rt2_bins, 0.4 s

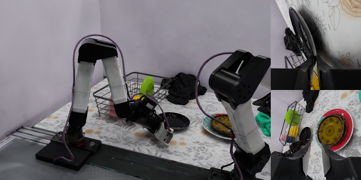R 253 -338 181, 83 49 -26, 15 -65 -75, 26. L 252 28 21, 67 -50 -55, -42 36 -84, 6. Camera -684 -224 579, 86 35 -38, 37 -93 0

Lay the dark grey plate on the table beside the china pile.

0 128 128 128 128 128 128 181 128 127 132 134 136 129 193
